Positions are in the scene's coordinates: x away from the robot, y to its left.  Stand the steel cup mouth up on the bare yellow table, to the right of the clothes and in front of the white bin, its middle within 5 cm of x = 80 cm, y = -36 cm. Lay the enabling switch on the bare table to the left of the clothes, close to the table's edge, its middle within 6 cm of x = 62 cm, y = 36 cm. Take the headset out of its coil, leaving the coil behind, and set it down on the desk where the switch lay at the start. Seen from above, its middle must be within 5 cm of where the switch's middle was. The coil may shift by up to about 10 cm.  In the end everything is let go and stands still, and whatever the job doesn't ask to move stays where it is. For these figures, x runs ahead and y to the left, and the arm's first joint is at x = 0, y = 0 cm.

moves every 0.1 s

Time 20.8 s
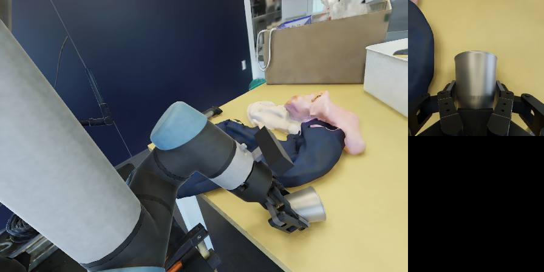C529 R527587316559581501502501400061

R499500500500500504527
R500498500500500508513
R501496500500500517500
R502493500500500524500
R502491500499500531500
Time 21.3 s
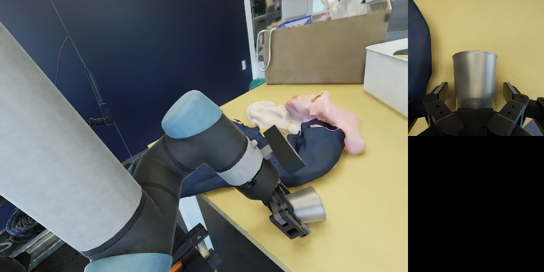C529 R527588316551586501501501400081

R502490501499500536500
R501489501499500540500
R501489502500500542500
R501490502500500545500
R501490502500500547500
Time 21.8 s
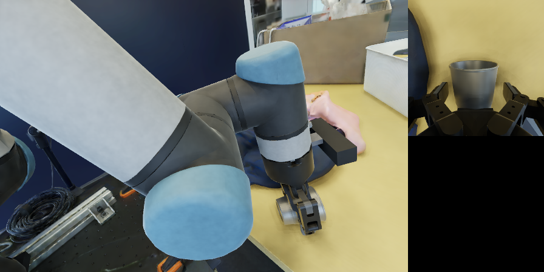C529 R527587316508600500501500400081

R501492502500500549500
R500494502500499551500
R500497502500499551500
R500499502499499550500
R500499502499499541500
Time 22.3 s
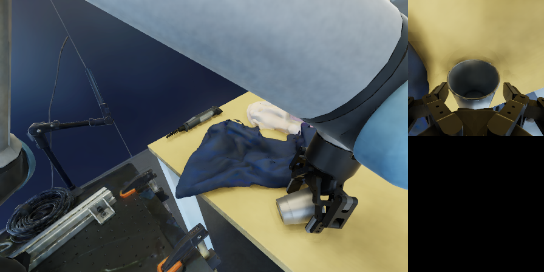C529 R528587316457590500501501400081

R501500502499500533500
R500500502500500522500
R501500502500500513500
R500500502500500507500
R501500502
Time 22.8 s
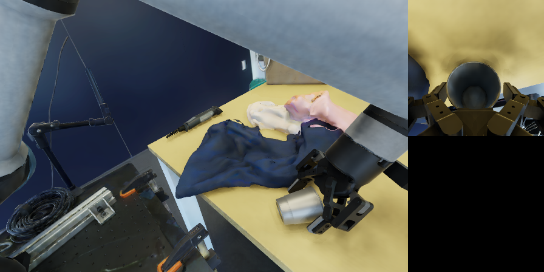C529 R528587316437578500501500400081

R501500502
R501500502
R500500502
hold
hold
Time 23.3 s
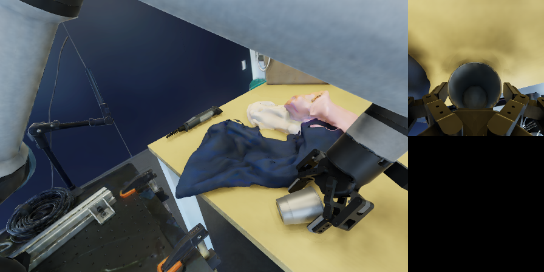C529 R528586316436577499501500400081

R500500501500500499460
R500500500500500499460
R500500500500500499460
hold
R500498500500500500460
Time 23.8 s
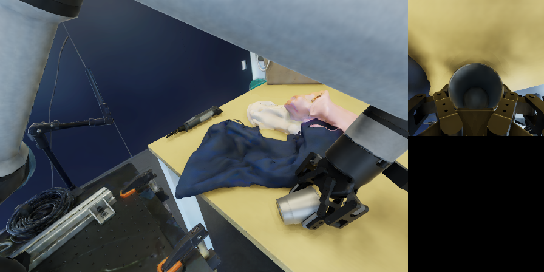C529 R528587316437578499501500400056

R500498500500500500460
R500498500500500500460
R500498500500500500460
R501498500500500500460
R500499500
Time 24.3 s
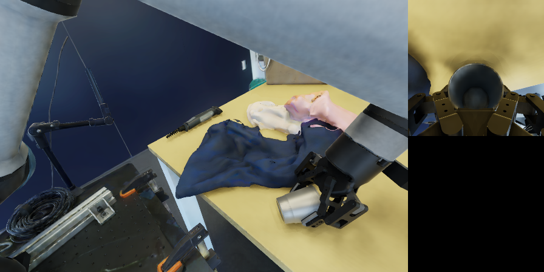C529 R528587316437578499501500400055

R501494500500500498490
R501488500500500496490
R505477500500501490490
R509467500500501485490
R525465501500504477490
R540466502499507470490
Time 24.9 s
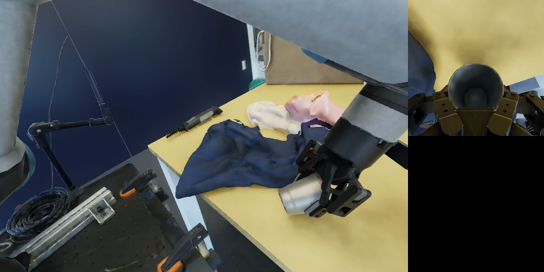C529 R530579317446584500500500400055

R560475503498511463490
R577483504497514457490
R588490504496515454490
R595493504494517452490
R598495504493517452490
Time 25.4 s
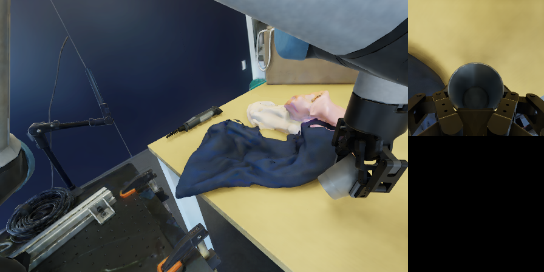C529 R553575318487599501486499401055

R600495505491517451490
R600496505489517452490
R599498505487517452490
R596499505486517454490
R593499504485517456490
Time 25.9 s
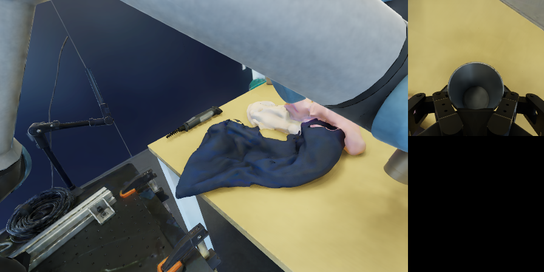C529 R583573320536592487469499405055

R580504504487515462490
R567508503488513468490
R548520502491510477490
R534531502493507484490
R520534501496504491490
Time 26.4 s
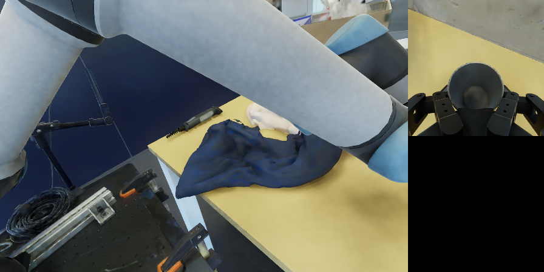C529 R602575321560575472457500410055

R511534500497502495490
R505527500498501498490
R502520500
R501514500
R500510500
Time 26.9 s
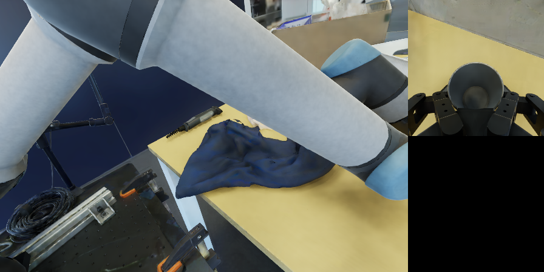C529 R604581321562572470456500410055

R500508500
R499506500
R499504500
hold
hold
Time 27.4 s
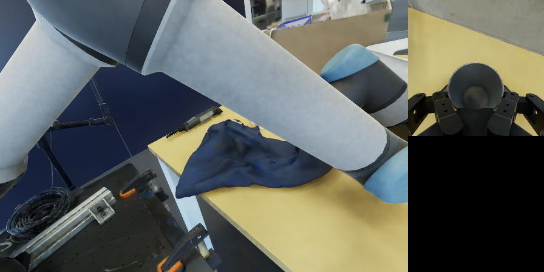C529 R604583321562572469456500410055

hold
hold
hold
R500499500501500500530
R500499499501500500530
R500499500501500500530
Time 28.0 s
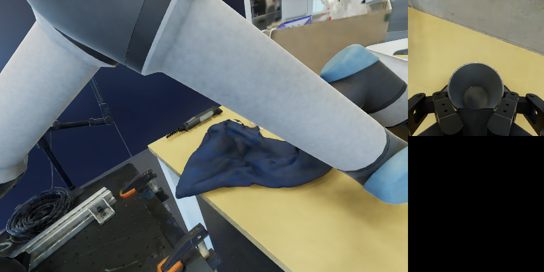C529 R604583321562572470456500410055

R500499499500500500530
R497493500500500500530
R495486501500500499515
R487470506
R479455510
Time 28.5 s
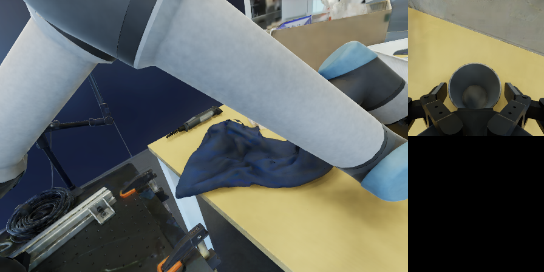C529 R603580321562573470456500410085

R465443514501497502500
R453436516502494505500
R434437516505487512500
R419441516507480518500
R406446514508475523500
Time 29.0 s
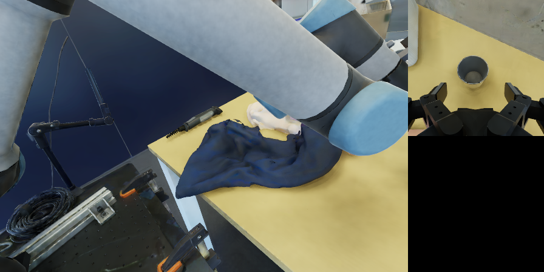C529 R587563326558579478465500406085

R398450512508471527500
R392454509506469529500
R389456507505469531500
R387459501503470531500
R385461495502472532500
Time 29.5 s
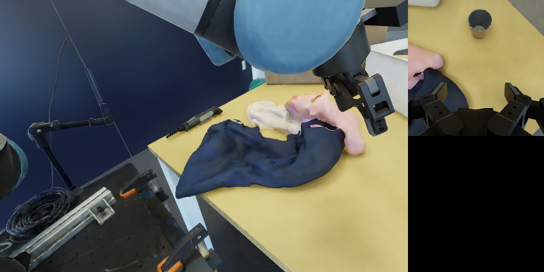C529 R556550328535594498495499400085

R384465486500475531500
R383467479499477531500
R383471471497480530500
R383474466496482529500
R384477460495484529500
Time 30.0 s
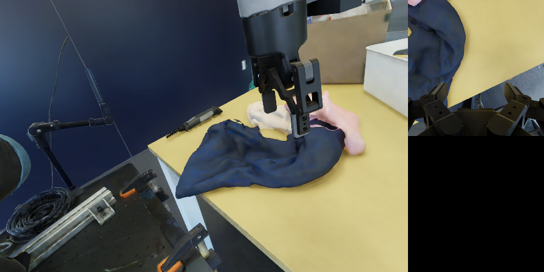C529 R521540322503600501519500402085

R385479456494486528500
R387481452493487527500
R388482450492488527500
R391484445492489524500
R393486440493490522500
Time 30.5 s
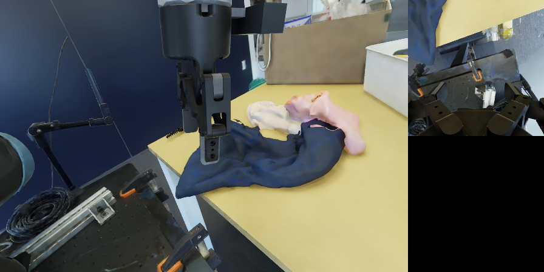C529 R491535309478597493531500405085

R398489432494492518500
R403492426495493515500
R410496419496495511500
R415499414497496508500
R421502409498498505500
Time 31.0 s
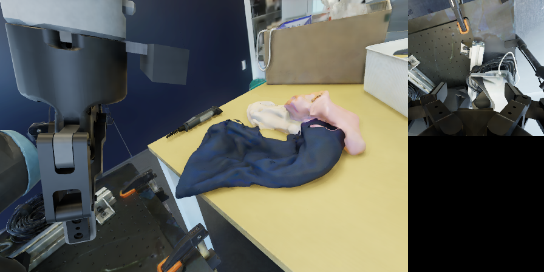C529 R459532284463592485538500407085

R424504406499499503500
R430510411
R434516417
R442529433
R449539447
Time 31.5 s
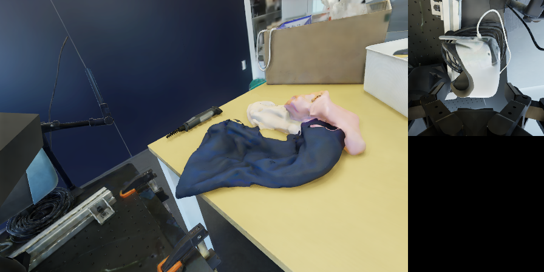C529 R439536259461591485538501408085

R461540464
R471537477
R482526487
R490516492
R495508496
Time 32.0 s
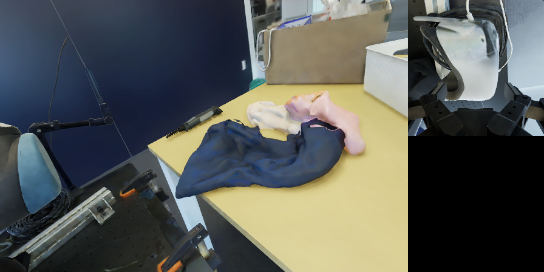C529 R431546252461591485538501408085

R498504497
R499501498
R499500498
hold
hold
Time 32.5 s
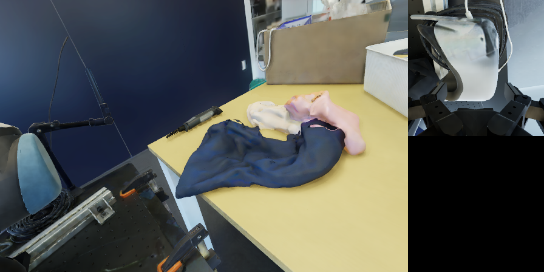C529 R430547251461591484538500408085

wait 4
R498505499
R495511498
R492517497
R489522496500501500500
R489524496
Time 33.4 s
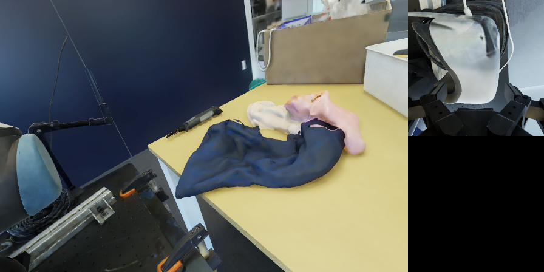C529 R429550250461591484538500408085

R489524496
R489523496
R490522496
R491520497
R492519497
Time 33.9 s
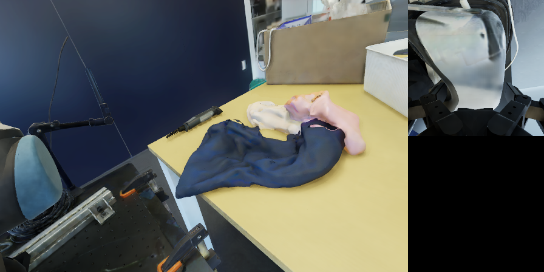C529 R426557249461591485538500407085

R494514498
R496509499
R497505500
R498503500
hold
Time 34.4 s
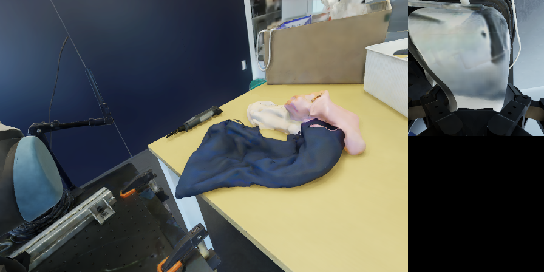C529 R424560249461591485538500407085

hold
hold
hold
hold
hold
R501500500500500500460
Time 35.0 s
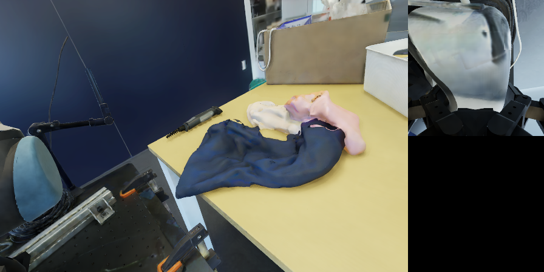C529 R424560249461591485538500407085

R501500500500500500460
R501500500500500500460
hold
R501493501500500500460
R501488500500500500460
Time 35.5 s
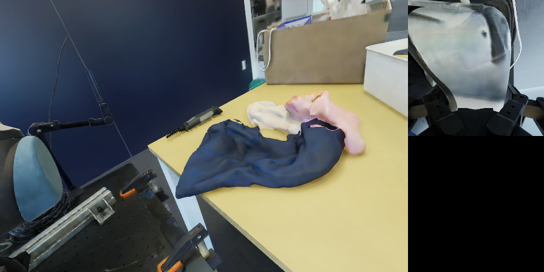C529 R424560249461591485538501407080

R501477500500500500460
R501467499
R501452499
R501439499
R501442499
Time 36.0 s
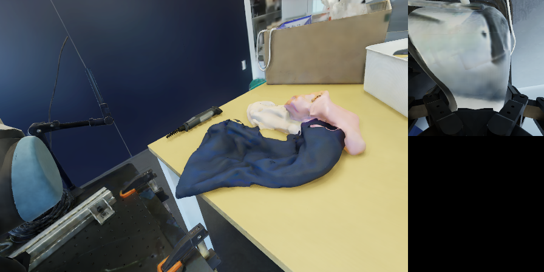C529 R424549249460591485538501407079

R501448499
R501463499
R501476499
R501486499
R501492499
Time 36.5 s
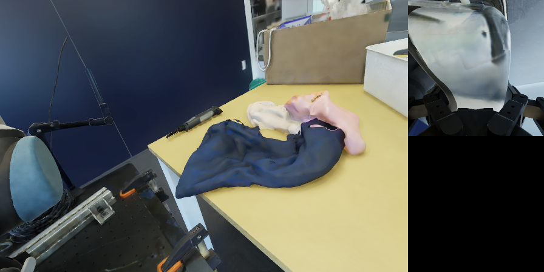C529 R424539249461591485538501407079

R501496499
hold
hold
hold
R500502500
R500502500
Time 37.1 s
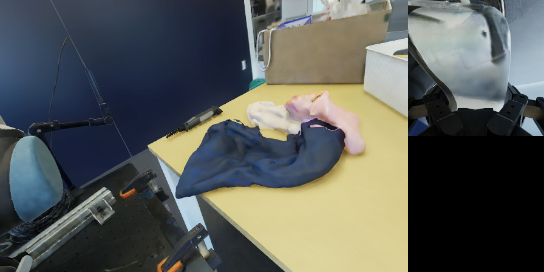C529 R425538248461591484538500407079

R500502501
R499502501
R499502501
hold
hold
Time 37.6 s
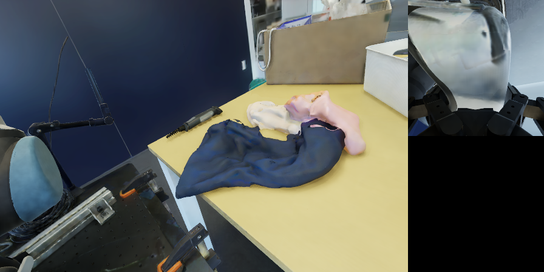C529 R424538248461591485538500407079

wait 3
R505499505500498500490
R510498509500497500490
R525497523500493500490
R538495536499490500490
R553493550499486500490
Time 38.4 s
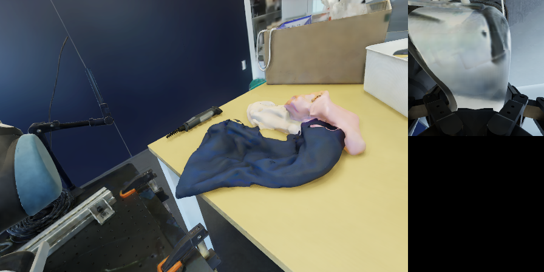C529 R429538253462591483542501409079

R563492560499483500490
R565491571500480500490
R564490578500478500490
R551489588500476500490
R539489594500474500490
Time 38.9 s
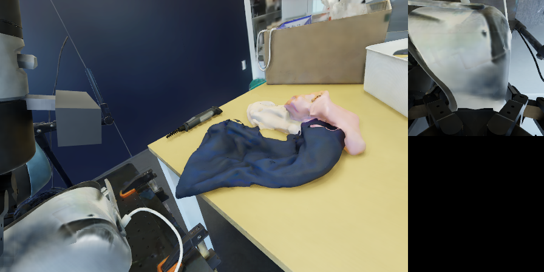C529 R447536274466591475560501420079

R521490595500474500490
R508491593500475500490
R493502579500479500490
R482512566500483499490
R468532547500488499490
